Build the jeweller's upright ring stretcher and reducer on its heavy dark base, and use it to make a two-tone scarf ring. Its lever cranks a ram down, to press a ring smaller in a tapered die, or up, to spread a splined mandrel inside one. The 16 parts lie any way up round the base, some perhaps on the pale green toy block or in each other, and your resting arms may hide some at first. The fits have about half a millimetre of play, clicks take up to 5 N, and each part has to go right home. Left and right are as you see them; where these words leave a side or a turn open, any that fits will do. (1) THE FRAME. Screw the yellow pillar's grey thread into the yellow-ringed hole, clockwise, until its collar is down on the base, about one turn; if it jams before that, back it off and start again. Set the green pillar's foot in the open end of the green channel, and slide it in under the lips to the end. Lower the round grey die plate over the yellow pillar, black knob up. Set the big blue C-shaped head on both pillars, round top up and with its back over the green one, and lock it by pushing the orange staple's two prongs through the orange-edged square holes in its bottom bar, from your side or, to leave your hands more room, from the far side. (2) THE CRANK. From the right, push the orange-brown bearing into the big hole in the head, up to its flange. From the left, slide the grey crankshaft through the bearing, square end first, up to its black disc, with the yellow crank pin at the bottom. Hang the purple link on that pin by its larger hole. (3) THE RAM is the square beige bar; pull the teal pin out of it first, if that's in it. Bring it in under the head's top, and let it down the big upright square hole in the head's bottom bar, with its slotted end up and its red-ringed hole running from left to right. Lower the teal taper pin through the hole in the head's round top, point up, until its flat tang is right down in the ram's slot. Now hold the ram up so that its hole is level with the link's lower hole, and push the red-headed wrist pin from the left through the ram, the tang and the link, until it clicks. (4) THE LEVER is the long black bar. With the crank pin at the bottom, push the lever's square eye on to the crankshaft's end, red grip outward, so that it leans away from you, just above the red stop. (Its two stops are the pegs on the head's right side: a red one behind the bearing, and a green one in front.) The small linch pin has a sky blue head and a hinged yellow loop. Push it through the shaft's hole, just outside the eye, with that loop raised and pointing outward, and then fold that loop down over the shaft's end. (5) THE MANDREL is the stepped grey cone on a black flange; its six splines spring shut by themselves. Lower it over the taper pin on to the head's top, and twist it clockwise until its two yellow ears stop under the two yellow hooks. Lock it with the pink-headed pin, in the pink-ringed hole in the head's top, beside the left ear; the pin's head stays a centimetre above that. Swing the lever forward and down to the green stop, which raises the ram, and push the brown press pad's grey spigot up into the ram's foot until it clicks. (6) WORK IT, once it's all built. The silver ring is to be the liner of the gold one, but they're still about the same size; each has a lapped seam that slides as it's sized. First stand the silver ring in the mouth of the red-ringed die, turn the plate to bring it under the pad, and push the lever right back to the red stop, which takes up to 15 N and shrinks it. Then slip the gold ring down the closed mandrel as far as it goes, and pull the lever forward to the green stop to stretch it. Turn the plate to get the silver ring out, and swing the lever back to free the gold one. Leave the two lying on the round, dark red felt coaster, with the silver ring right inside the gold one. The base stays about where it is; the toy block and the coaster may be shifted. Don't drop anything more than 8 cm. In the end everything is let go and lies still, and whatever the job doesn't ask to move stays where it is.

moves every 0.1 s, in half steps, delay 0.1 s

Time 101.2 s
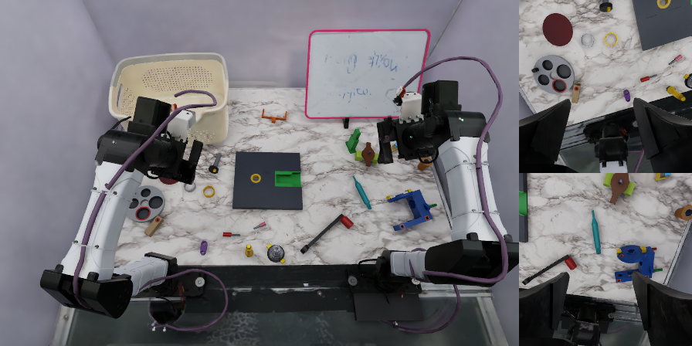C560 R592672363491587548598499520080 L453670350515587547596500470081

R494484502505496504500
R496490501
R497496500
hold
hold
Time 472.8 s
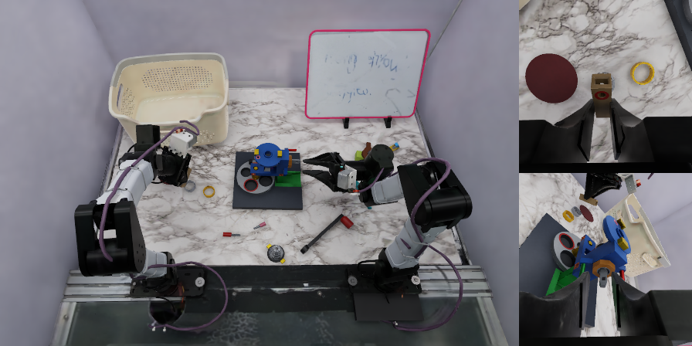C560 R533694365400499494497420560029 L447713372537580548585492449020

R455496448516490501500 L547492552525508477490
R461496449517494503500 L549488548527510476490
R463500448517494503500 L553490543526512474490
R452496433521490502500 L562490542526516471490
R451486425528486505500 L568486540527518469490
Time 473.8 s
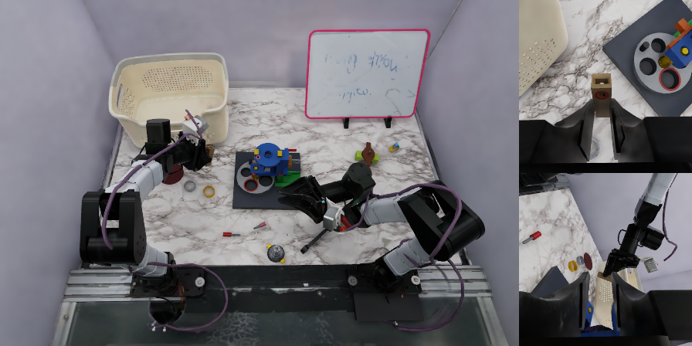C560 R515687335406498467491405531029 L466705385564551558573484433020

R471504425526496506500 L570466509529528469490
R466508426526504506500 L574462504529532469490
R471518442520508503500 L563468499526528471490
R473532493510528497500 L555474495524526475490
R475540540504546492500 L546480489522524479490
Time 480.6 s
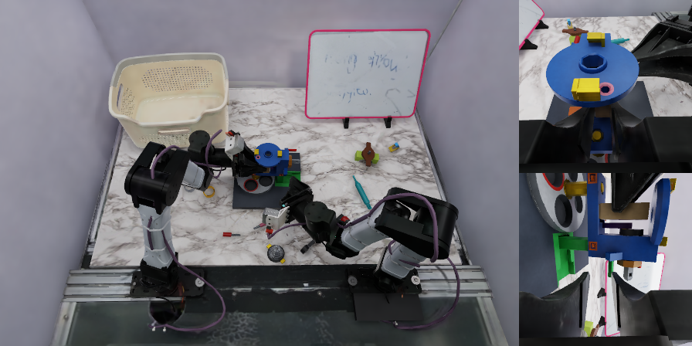C560 R526707362446523581497403526029 L509702373600500497497498400020

L504494516
L504494516
L502494513
L500496507
L500498503
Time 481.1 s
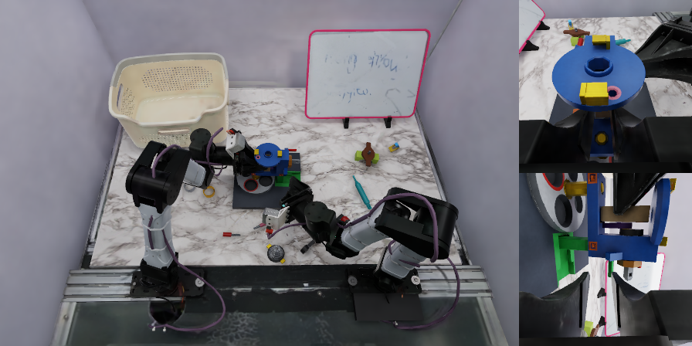C560 R526707362446523581497403526029 L510702375600500497497499400020

hold
hold
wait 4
L500504500
L500508500
L500512500
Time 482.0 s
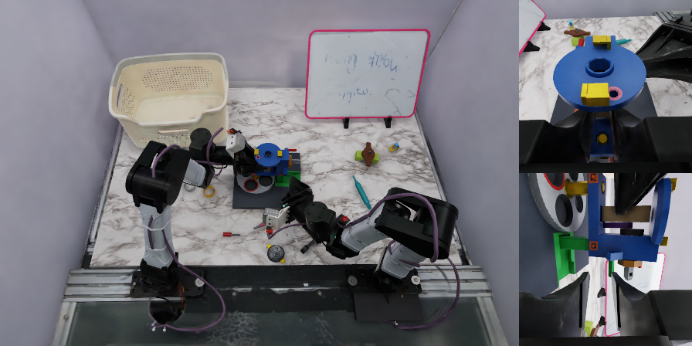C560 R526708362446523581497403526029 L510702375600500497497499400020

L502512499
L502510499
L502512499
L500514500
L500512500
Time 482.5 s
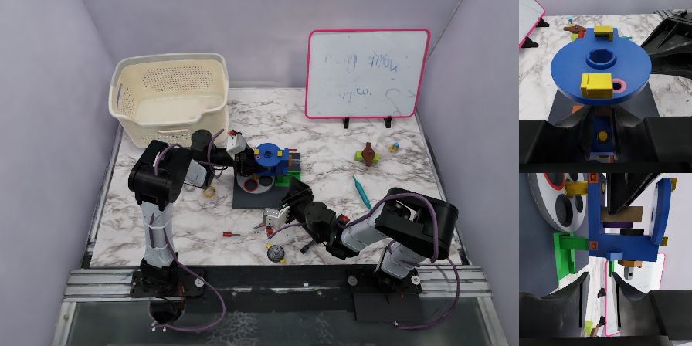C560 R526708362446523581497403526029 L510705375600501497497498400020

L500508500
L500506500
hold
hold
hold
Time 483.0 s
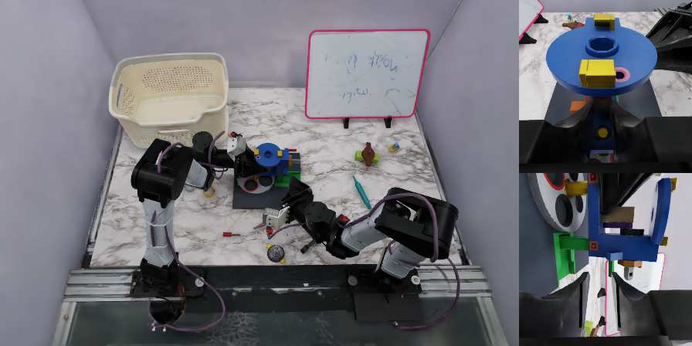C560 R526708362446523581497403526029 L510707375600501497497497400020

hold
hold
hold
hold
hold
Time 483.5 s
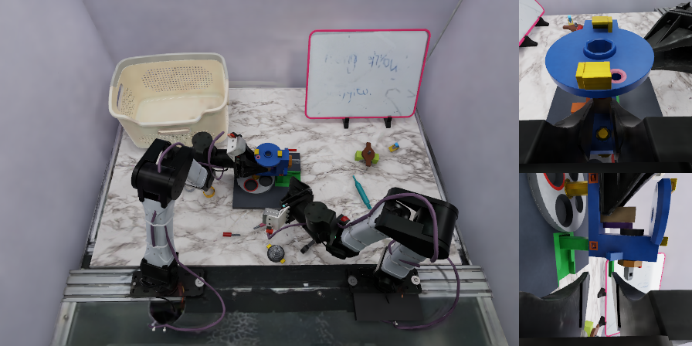C560 R526708362446523581497403526029 L510706375600500497497500400020

hold
hold
L499502498498498501519
L499502498498498501519
L499502498498498501518
L499502498
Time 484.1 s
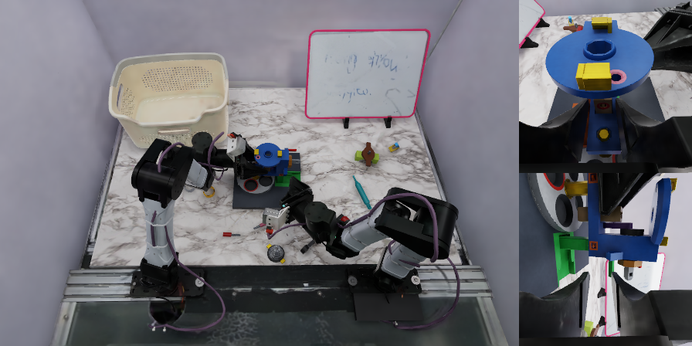C560 R526708362446523581497403526029 L510706376600500497497501400038

L499504496
L499504496
L499502496
L499502496
hold
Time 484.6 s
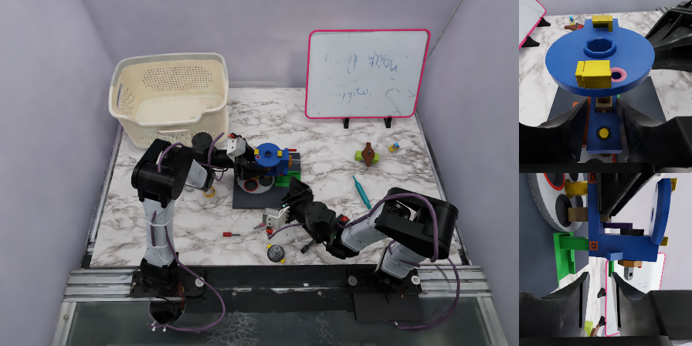C560 R526708362446523581497403526029 L510707376600500498498500400038

hold
hold
L500496500
L500494500
L500496500
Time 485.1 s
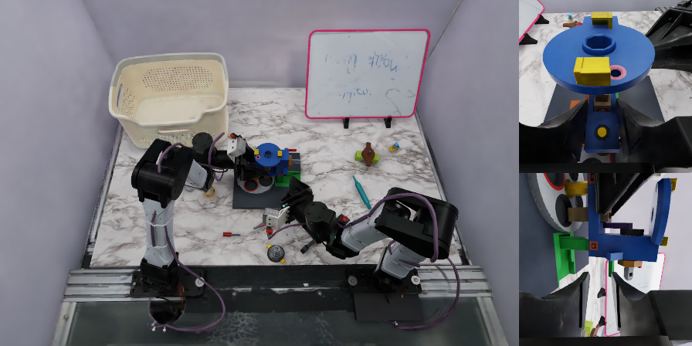C560 R526708362446523581497403526029 L510707375600501498498499400038

hold
hold
hold
hold
R470498497497500502511 L486488500
R441496493491498504511 L471476501
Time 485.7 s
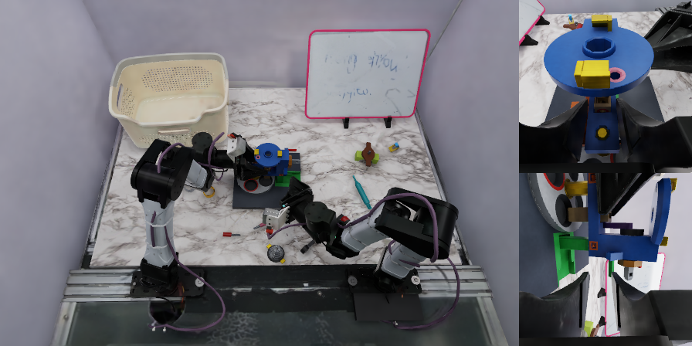C560 R526708362446523581497403526032 L510707375600500498498499400038

R415492487486498505508 L464468501
R400492483484498504500 L461468501
R407500480481502501500 L463476500
R438514485482504496500 L474490494492502503500
R451512486482508496500 L483500493491504501500
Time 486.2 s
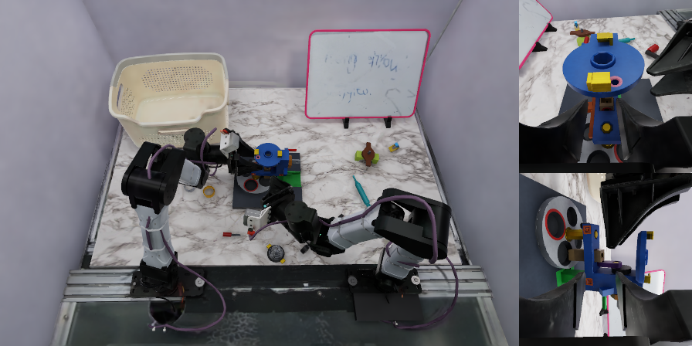C560 R508703358440525576500405531039 L505700376600500499499503400038

R454504484485508496500 L488504494491502501500
R442492480486508500500 L491508494494502502500
R435486478487508502500 L490508497494502502500
R457476494487514507500 L490506497
R479466512490520510500 L492504499
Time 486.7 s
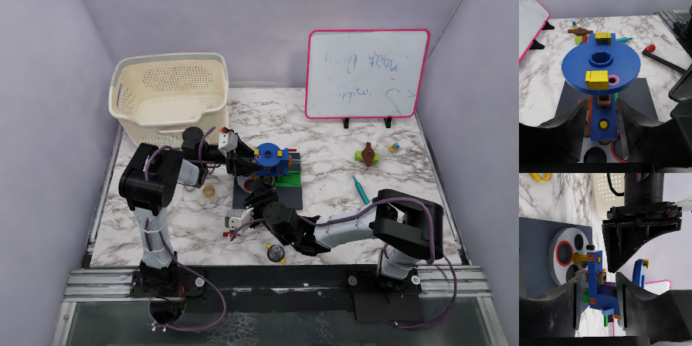C560 R497700354439528574502407537039 L504700375600501498498500400038

R497466520491520511500 L494500499
R502464520493520510500
R501460519495518511500
R500452520498518514500
R505446524499518516500
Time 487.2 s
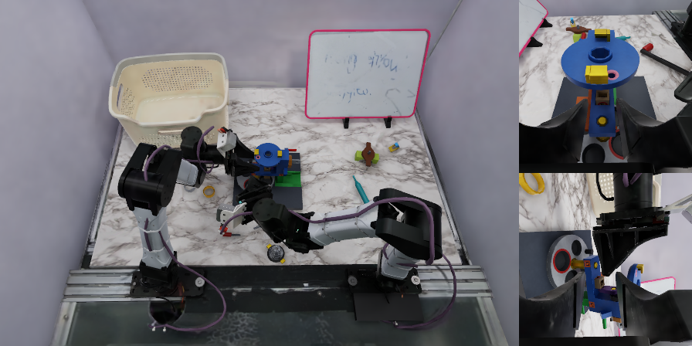C560 R495697356443529576508409541039 L504701375600501498498498400038

R511444526500518517500
R515444528500518517500
R515444528500518517500
R513444528501518519500
R513444528501518519500
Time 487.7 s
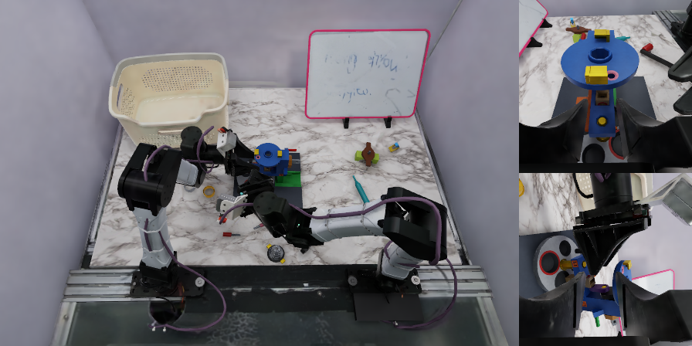C560 R497691359445526580516410540039 L504701375600501498498499400038

R514444529501518519500
R514442529500518520500
R515440531500516520500
R518442532500516520500
R519446530498516518500
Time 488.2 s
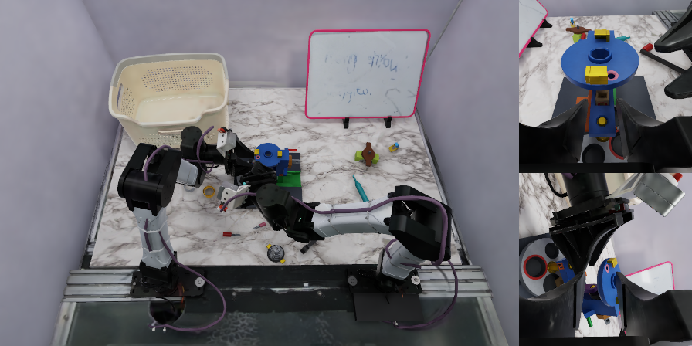C560 R499686363449522583525411539039 L504701375600501498498499400038

R519448530498516518500
R517448530498516518500
R517446530500514517500
R517446530500514517500
R518446529500516517500
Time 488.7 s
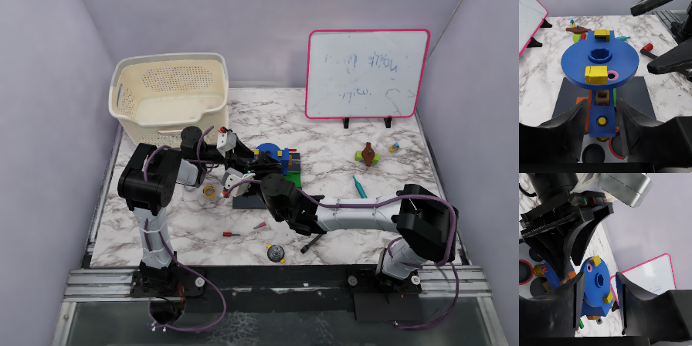C560 R502681368452519586533413538039 L504701375600501498498499400038

R516452533497514517500
R516458536494514516500
R516464540492512516500
R514468539491510514500
R510470537491508514500
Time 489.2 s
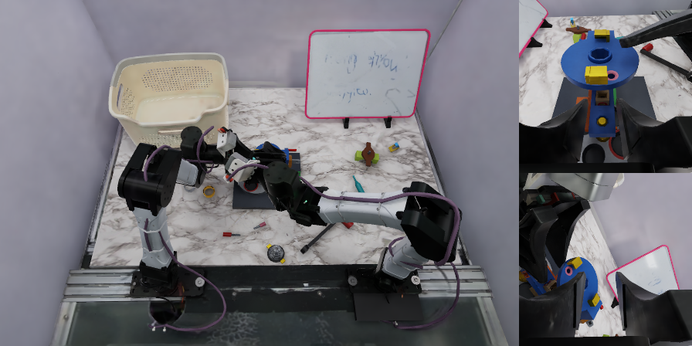C560 R505677374458519589541416537039 L504701375600501498498499400038

R506472535489506513500
R503474535489506513500
R503478535489506513500
R503488535488504511500
R502498533486504508500
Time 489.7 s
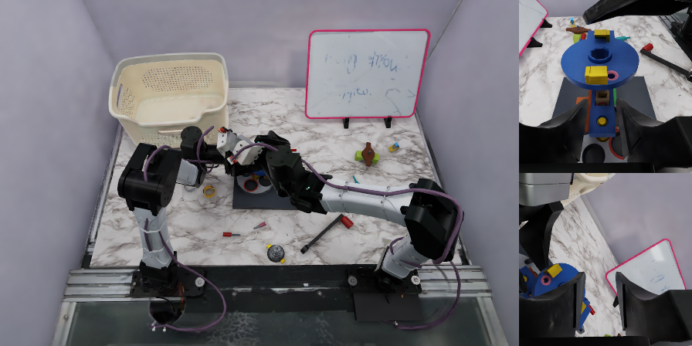C560 R507674381460520590547421539039 L504701375600501498498499400038

R500506534482502506500
R497510534482502506500
R499514533482502506500
R501516532481502504500
R496514522485502503500
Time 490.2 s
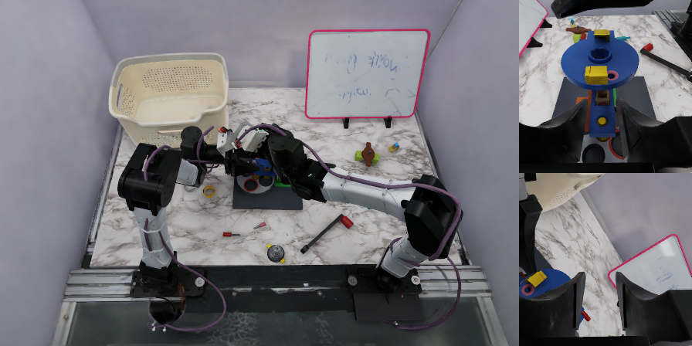C560 R509675387461526588550425544039 L504701375600501498498499400038

R495510521488502504500
R494508519488502504500
R496508522488502504500
R498502521491502504500
R498502518491502504500
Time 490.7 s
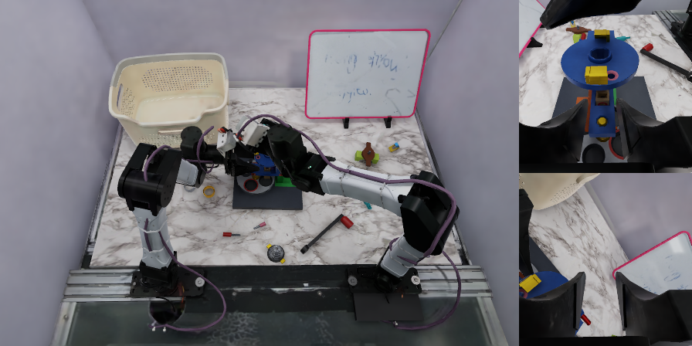C560 R510677390462530587551428547039 L504701375600501498498499400038

R498504518491502504500
R500504520489504505500
R498502518491504504500
R497502512492502503500
R493500507494502502500
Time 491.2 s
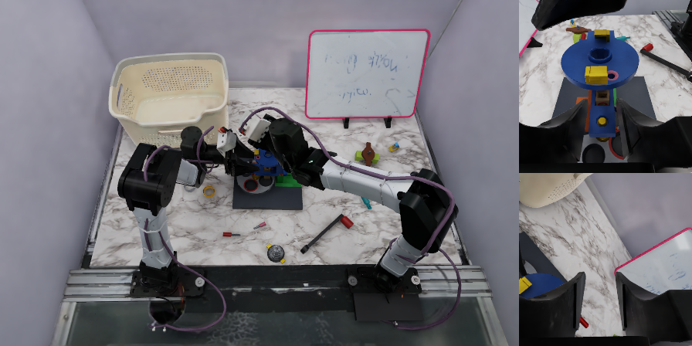C560 R511678392462533586552431550039 L504701375600501498498499400038

R493498507
R493496507
R493496507
R496496505
hold
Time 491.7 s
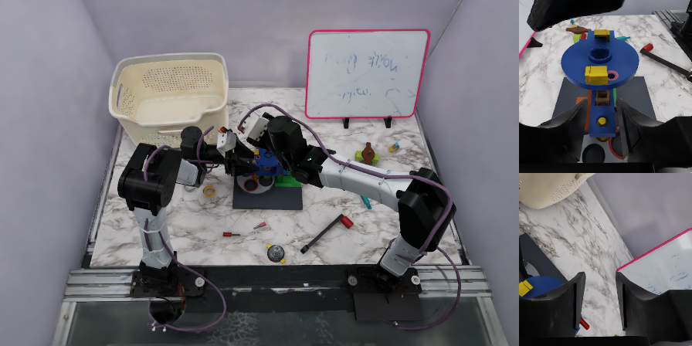C560 R510677392462534586553432550039 L504701375600501498498499400038

hold
R505504511497502502500
R510506517492502503500
R512508523491504504500
R512510521488502504500
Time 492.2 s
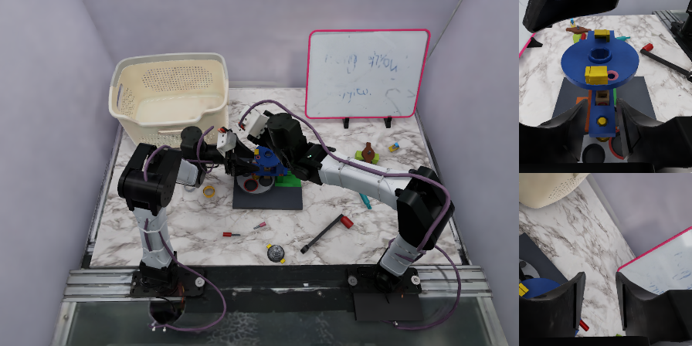C560 R512678395464536586555434551039 L504701375600501498498499400038

R508512519488502504500
R507514517485500503500
R509514516486500505500
R512514513486500505500
R513514511486502505500
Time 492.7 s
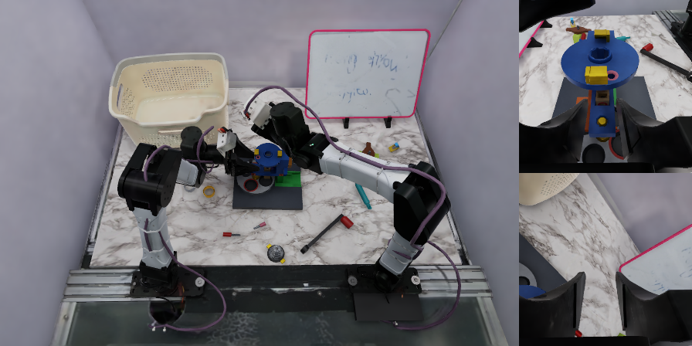C560 R514680399465542584558440554039 L504701375600501498498499400038

R511514512486502505500
R514514517484502504500
R521518522480504507500
R527520525477506509500
R529522523475506510500
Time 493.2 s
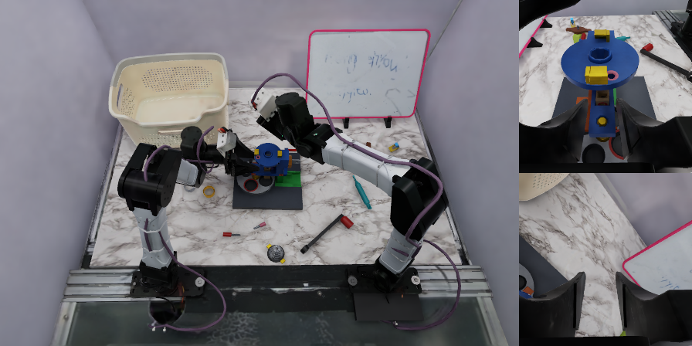C560 R519681404467548581563447557039 L504701375600501498498499400038

R530526518473506510500
R528526515473506510500
R527524510473506510500
R527524507474506511500
R528522505474506511500
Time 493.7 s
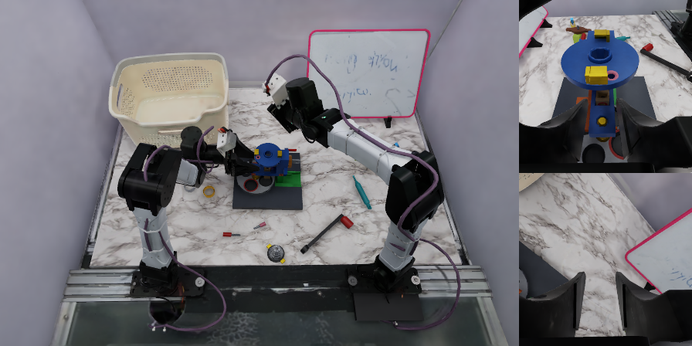C560 R526684409469557576570460559039 L504701375600501498498499400038

R529522506474506511500
R539522509467510516500
R550526511462514520500
R562528507456518521500
R568532498452520522500
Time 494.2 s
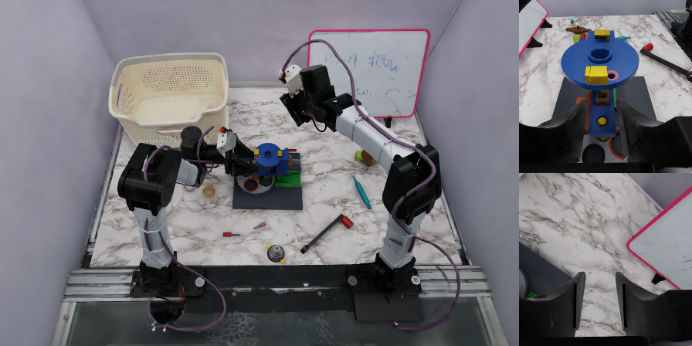C560 R536687415470566568580478556039 L504701375600501498498499400038

R566536485449520522500
R563540475448520520500
R564546462446520517500
R566550455443520514500
R566552445443520509500
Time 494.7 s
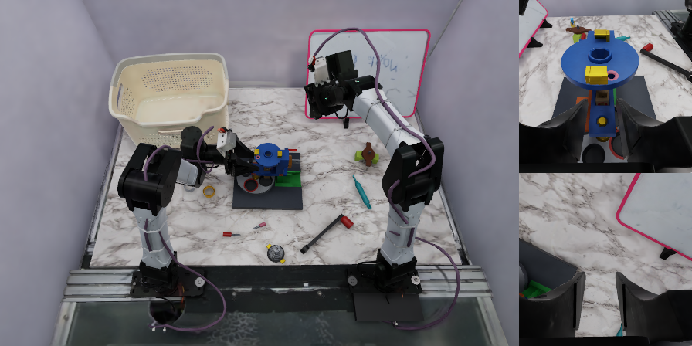C560 R551692415472580554590502544039 L504701375600501498498499400038

R567554435442518505500
R546544440455512503500
R541542434456508497500
R542542428457506494500
R538536436461502494500
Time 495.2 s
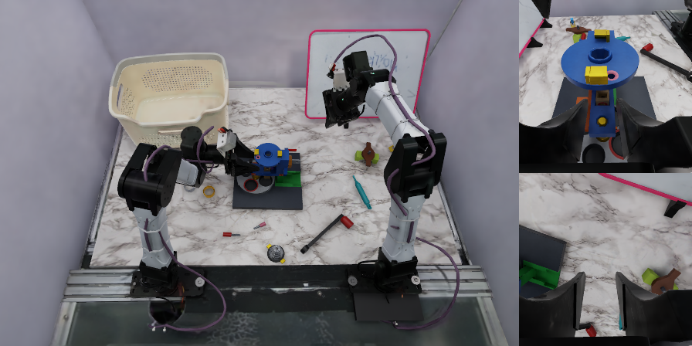C560 R562699408477591534594512532039 L504701375600501498498499400038

R545538429459502490500
R553538423455500485500
R546530427461498486500
R550530419457494481500
R557528412453492479500
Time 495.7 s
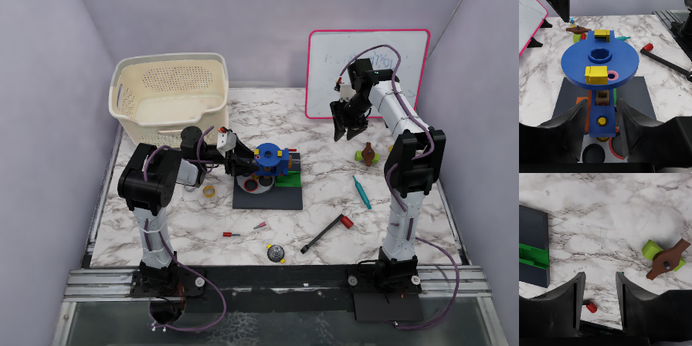C560 R570705399483597515596513524039 L504701375600501498498499400038

R550522422459490480500
R555520416456488480500
R560516408452484478500
R549508421460484482500
R550516412457484481500
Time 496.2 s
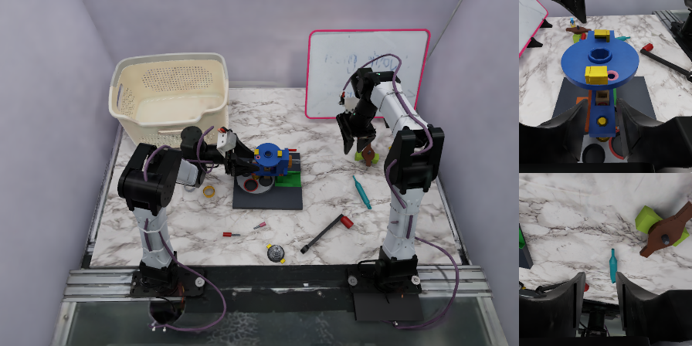C560 R579708388492599494597509524039 L504701375600501498498499400038

R547522412458484483500
R542524418461486486500
R532536425466488490500
R521540440475488493500
R515544450481490494500
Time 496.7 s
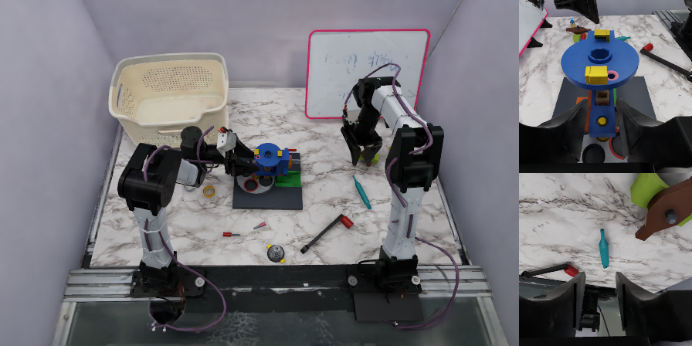C560 R584713380498598480596508526039 L504701375600501498498499400038

R512532462487490495500
R509524471492490496500
R507520473493490497500
R507522468490492497500
R508520467490492497500
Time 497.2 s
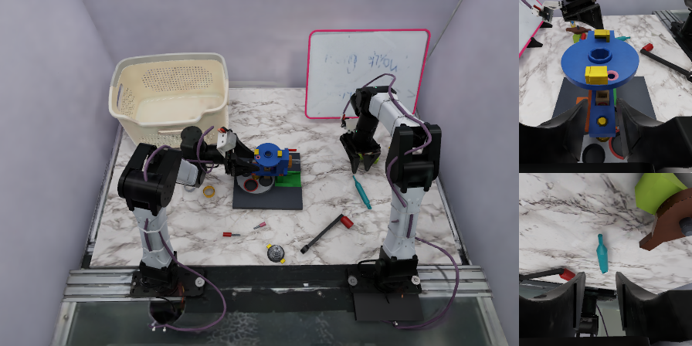C560 R584719378499597478596507526039 L504701375600501498498499400038

R508516470490492497500
R507518468490492497500
R507514468490492497500
R507510468490492497500
R507504468490492497500
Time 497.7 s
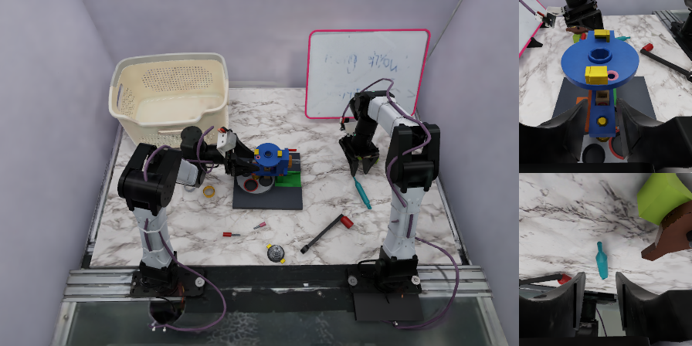C560 R584722377499598478596507526039 L504701375600501498498499400038

R508500470490492497500
R507498468490492497500
R507498468489492498500
R506496471490492497500
R504490482494494499500
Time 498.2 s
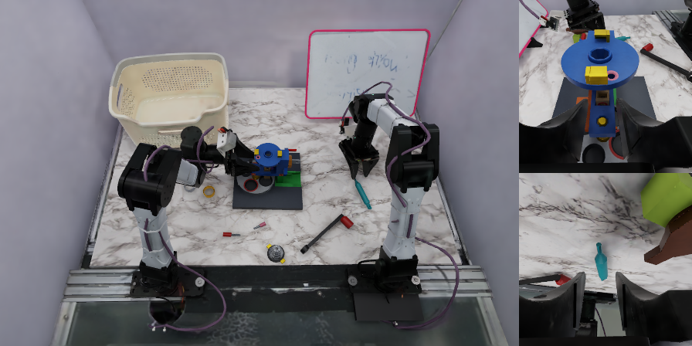C560 R585723375500597475596507528039 L504701375600501498498499400038

R503488488
R503488490
R501490494
R500494497
hold
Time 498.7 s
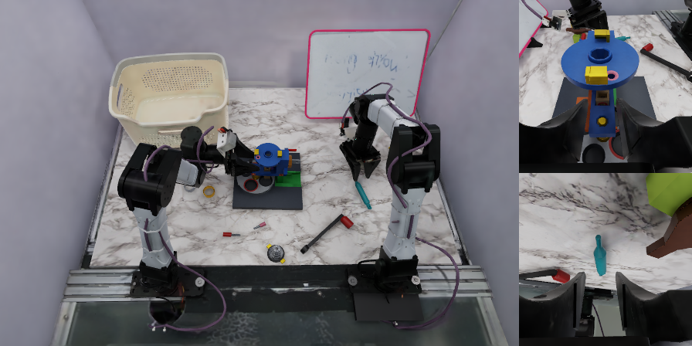C560 R585722374500597474595507529039 L504701375600501498498499400038

hold
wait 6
R499516498499500506496
R498528497497500510500
R497530495497500510500
R496534498498500514500
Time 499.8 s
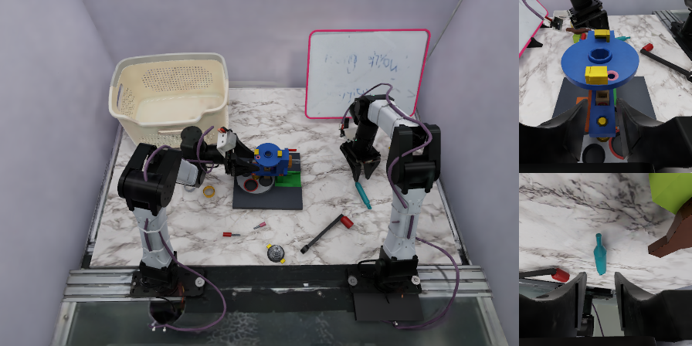C560 R586723373500596473595509530036 L504701375600501498498499400038

R494536499498502514500
R493538500496502515500
R492540499496502515500
R492536499497500512500
R490538497495500511500
